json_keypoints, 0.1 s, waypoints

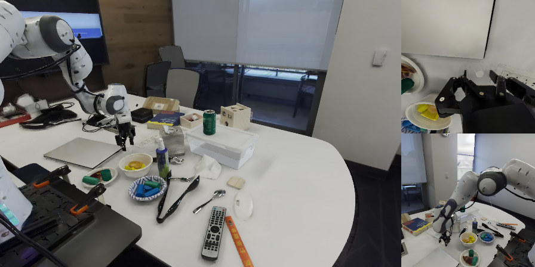R 611 254 29, -1 -2 -100, 97 25 -1, 69. Camera -72 -651 614, 76 48 -43, 53 -85 -2
{"arm": {"points": [611.4, 255.7, 149.4, 567.5, 242.5, 29.9, 653.9, 265.0, 29.0]}}

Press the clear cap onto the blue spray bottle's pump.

{"arm": {"points": [613.7, 256.9, 147.0, 570.4, 245.2, 27.2, 656.4, 266.7, 26.8]}}
